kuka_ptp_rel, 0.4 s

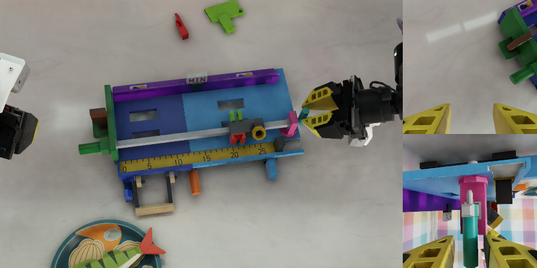R joints -9 114 78 -57 -60 85, 374 -221 103, 11 86 -50, -99 12 -1, 23. L joints -7 76 66 -50 7 11, 326 245 180, 47 -17 -86, -34 -94 0, 35. Camera 3 2 859, 40 -5 -91, -3 -100 4

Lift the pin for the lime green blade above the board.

R: PTP_REL {A1 -1.03, A2 -0.20, A3 1.53, A4 -3.49, A5 0.60, A6 -1.98}
R: GRIP(29.6)
L: GRIP(36.0)
